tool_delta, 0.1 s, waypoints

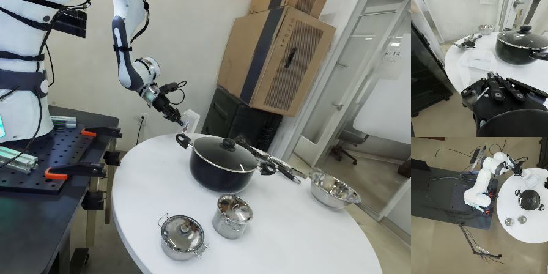R -16 325 895, 87 44 -23, -26 1 -97, 3. Camera 411, 11 37 92, 96 -28 0

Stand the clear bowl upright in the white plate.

R522501489500500500498
